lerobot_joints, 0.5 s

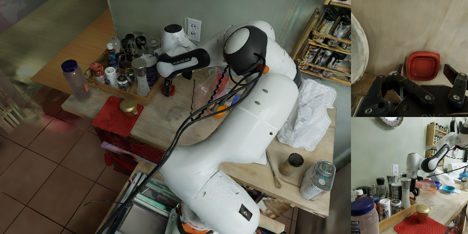R joints -17 54 55 -109 -55 133 -41, 507 357 10, -3 8 -100, -96 -29 0, 85. Camera -193 -16 878, 53 25 -81, 43 -90 0
{"j1.pos": -17.2, "j2.pos": 53.7, "j3.pos": 54.7, "j4.pos": -108.8, "j5.pos": -55.1, "j6.pos": 133.2, "j7.pos": -41.3, "grip.pos": 98}

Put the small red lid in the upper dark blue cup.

{"j1.pos": -18.4, "j2.pos": 52.4, "j3.pos": 55.7, "j4.pos": -110.0, "j5.pos": -54.4, "j6.pos": 132.9, "j7.pos": -41.3, "grip.pos": 52}
